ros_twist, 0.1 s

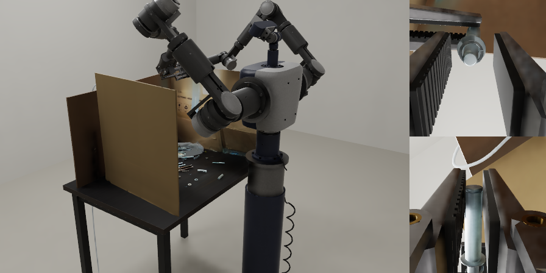R 596 -18 476, 51 82 -23, -56 11 -82, 10. L 559 22 508, 68 -50 -54, 44 86 -26, 24. Camera -712 1445 870, 55 -76 -34, -81 -59 0

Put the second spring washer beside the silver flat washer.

right_twist: {linear: {x: 0.000, y: 0.000, z: 0.000}, angular: {x: 0.00, y: 0.00, z: 0.00}}
right_gripper: {position: 0.000}
left_twist: {linear: {x: 0.002, y: 0.001, z: -0.004}, angular: {x: 0.00, y: 0.00, z: 0.00}}
left_gripper: {position: 0.024}
